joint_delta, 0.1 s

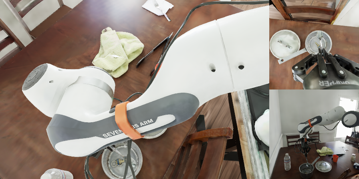R joints 8 41 -3 -77 16 98 27, 629 127 198, -37 21 -91, 44 90 2, 12. Camera 539 233 825, 4 -46 -89, -100 -8 0

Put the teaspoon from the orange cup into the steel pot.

R503522499532501479524489
